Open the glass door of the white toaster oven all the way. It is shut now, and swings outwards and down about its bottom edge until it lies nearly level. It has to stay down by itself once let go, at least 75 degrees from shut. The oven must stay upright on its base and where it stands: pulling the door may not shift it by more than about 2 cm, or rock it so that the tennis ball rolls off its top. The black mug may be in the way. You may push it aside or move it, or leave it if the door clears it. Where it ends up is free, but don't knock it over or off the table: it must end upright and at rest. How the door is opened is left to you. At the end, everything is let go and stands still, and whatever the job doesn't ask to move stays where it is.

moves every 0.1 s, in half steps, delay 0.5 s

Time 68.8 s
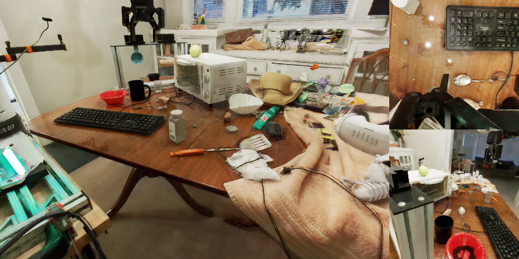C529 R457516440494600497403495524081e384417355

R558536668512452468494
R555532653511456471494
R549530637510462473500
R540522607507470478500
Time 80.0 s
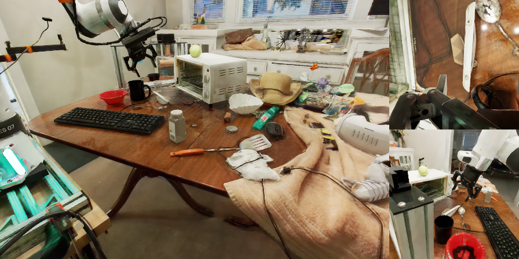C529 R446551484529594520420535451088e393424383

hold
hold
hold
hold
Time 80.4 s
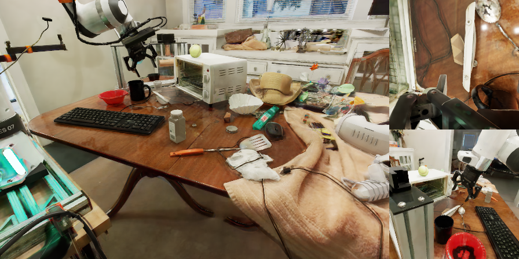C529 R446551484529594520420535451088e393424383

done
